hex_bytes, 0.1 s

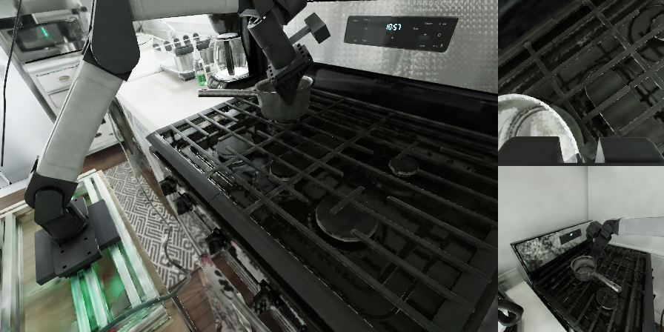R 63 259 593, 47 87 12, 4 12 -99, 6. Camera 365, -8 60 79, 99 13 0

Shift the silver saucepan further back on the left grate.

8078028067F980D803FFF
